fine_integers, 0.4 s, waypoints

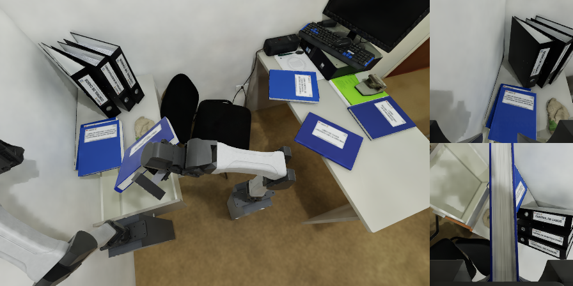R 197 14 334, 51 54 -67, 54 41 73, 27. L 267 424 405, 87 17 -47, 20 -98 1, 46. Camera -92 -87 906, 41 -12 -91, -29 -96 0
19717,1380,33422,11193,24145,11119,2726,26688,42410,40511,-26038,-2645,-15608,4635

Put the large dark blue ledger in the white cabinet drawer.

13940,3689,34998,13454,24371,10781,0,26689,42405,40487,-26048,-2651,-15600,4627
